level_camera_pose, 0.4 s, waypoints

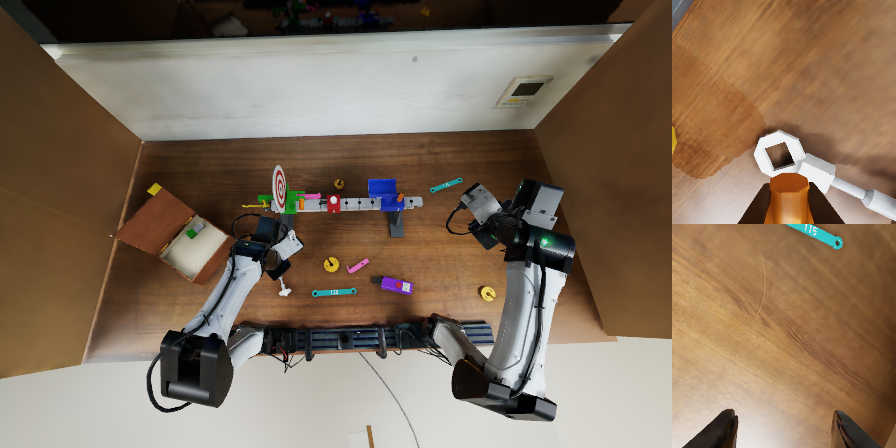R 358 621 242, 17 84 51, 73 -46 51, 38. L -186 829 178, 2 99 13, 70 8 -71, 13. Camera 909, -1 94 35, 100 1 0
R590655310517584551573454551038 L453707295502599513570508429013

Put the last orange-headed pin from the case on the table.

R590655310517584551573454551039 L471715298516599504515502401001
